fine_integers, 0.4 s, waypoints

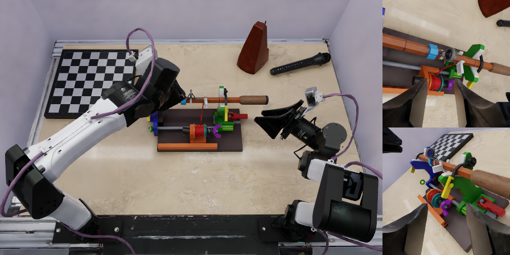R 288 -217 188, 64 76 8, 69 -53 -49, 50. L 328 39 238, 74 -17 -65, 21 -86 47, 35. Camera -165 -13 957, 48 1 -88, 0 -100 -1
28825,-21675,18800,-16374,-3017,-13888,5021,32835,3886,23833,25093,5506,10652,3454

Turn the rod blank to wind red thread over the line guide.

30109,-23028,17716,-15816,1495,-10437,4988,33780,12055,22233,22251,8558,5375,3568
